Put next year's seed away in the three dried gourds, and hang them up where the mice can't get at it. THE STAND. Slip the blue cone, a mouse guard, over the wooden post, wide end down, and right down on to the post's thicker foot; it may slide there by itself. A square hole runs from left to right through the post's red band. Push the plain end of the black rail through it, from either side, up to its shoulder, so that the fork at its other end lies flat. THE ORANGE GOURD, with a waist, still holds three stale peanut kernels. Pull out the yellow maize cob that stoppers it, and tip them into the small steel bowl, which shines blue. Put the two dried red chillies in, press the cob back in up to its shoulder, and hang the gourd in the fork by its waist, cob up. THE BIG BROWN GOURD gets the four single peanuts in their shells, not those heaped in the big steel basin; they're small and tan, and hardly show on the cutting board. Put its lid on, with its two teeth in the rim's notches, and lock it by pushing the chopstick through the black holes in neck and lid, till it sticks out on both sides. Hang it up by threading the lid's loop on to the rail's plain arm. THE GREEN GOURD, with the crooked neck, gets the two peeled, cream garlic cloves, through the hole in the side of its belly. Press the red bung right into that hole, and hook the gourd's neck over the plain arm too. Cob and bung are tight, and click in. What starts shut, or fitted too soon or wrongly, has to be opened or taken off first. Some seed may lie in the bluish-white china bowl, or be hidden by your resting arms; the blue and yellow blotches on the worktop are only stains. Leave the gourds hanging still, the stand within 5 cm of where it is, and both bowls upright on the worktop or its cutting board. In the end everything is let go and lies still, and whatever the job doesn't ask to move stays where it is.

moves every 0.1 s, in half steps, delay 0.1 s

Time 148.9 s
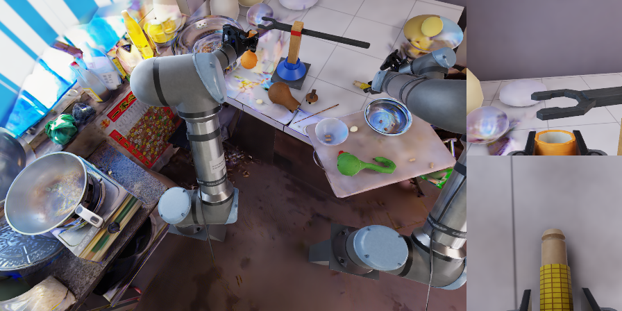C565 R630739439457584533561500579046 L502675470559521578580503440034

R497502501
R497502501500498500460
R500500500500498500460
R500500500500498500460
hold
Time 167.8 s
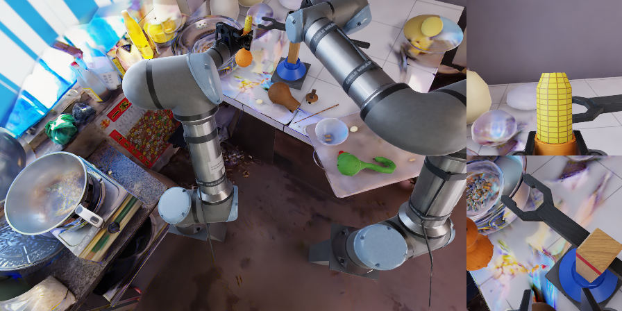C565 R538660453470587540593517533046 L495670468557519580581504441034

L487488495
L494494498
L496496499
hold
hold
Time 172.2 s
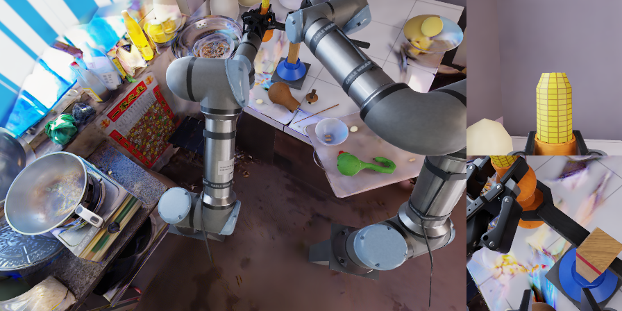C565 R538661453470587540593517533046 L516659487537490593593503464034

L511498494
L511498494
L510498495
L508500495
L506502496
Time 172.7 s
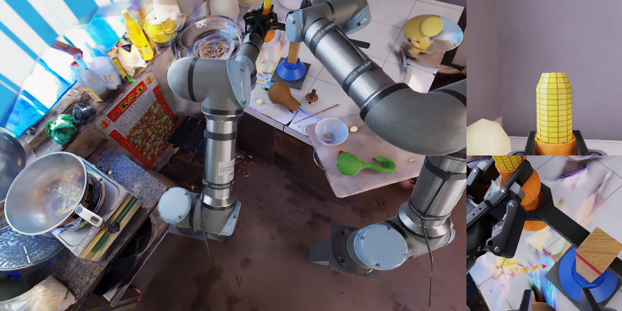C565 R538661453470587540593517533046 L517659487537490593593503464034

L505504498
L503506499
L503508499
L500508500
L500508500
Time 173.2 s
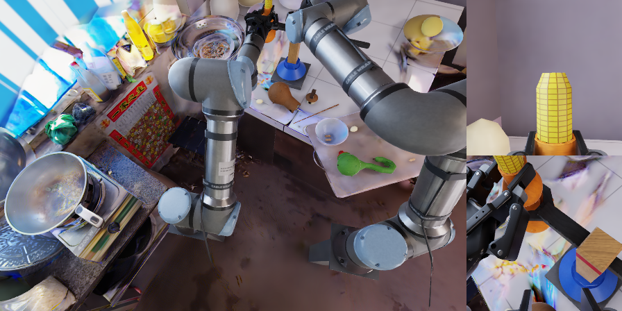C565 R538661453470587540593517533046 L518659486537490593593503464034

L500508500
L500508500
L500508500
L500508500
L500506500
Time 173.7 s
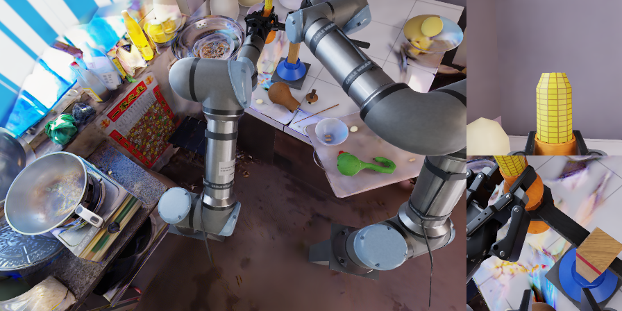C565 R538661453470587540593517533046 L518660486537490593593503464034

hold
hold
hold
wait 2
L500500500500500500526
L500500500500500500526
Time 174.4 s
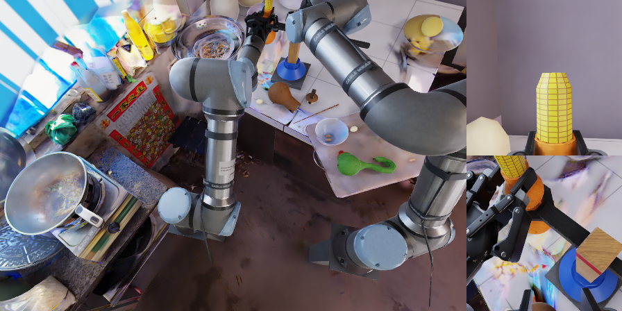C565 R538661453470587540593517533046 L518661486536490593593504464034

L500500500500500500526
L501500498500500500526
L496500488500500500518
L492502477
L487502467
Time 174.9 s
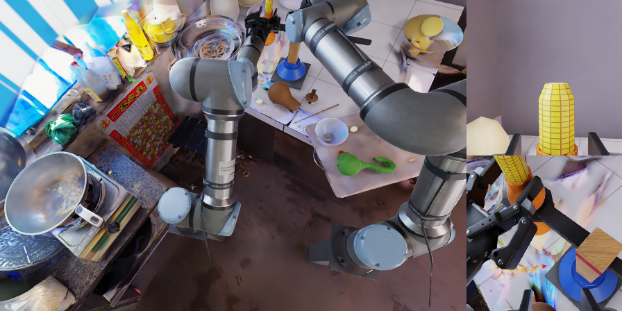C565 R538661453470587540593517533046 L518662486536490593593504464060

L485498462
L483498461
L482498463
L483498466
L484498468
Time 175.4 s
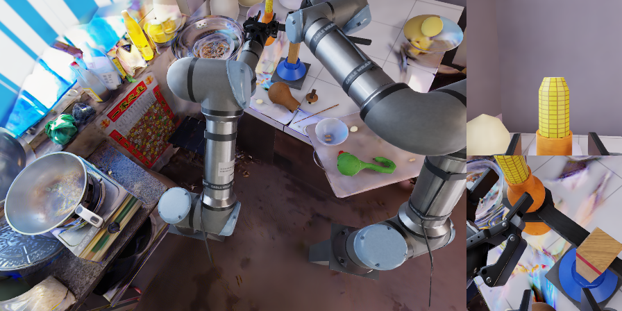C565 R538661453470587540593517533046 L516662480536490593593504464060

L487498472
L489498474
L490498477
L492496482
L491494484
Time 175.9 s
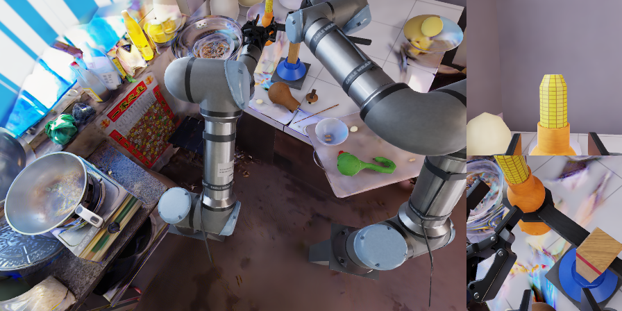C565 R538661453470587540593517533046 L514663476536490593593504464060

L492494486
L492492486
L492492486
L492492486
L494492489
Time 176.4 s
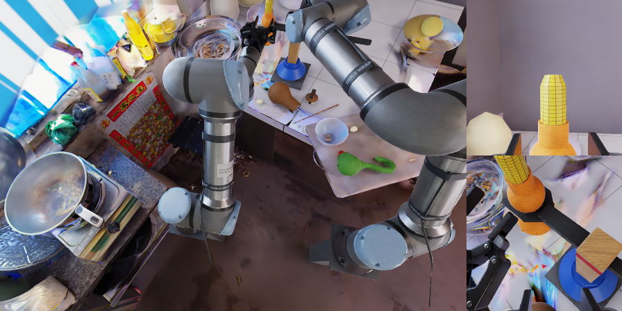C565 R538661453470587540593517533046 L513663474536490593593504464060

L494492489
L495492492
L496484494
L497474497
L497474497
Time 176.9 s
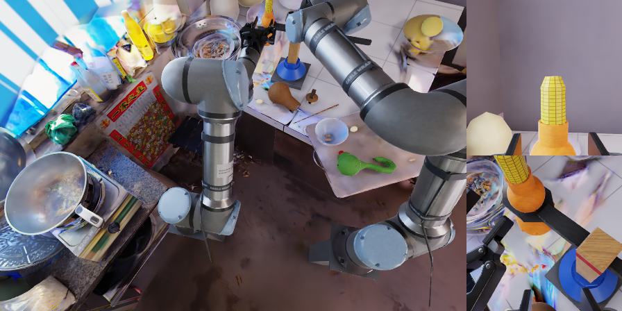C565 R538661453470587540593517533046 L513662473536490593593504464060

L498480499
L498486499
L498492499
L498494499
L498494499
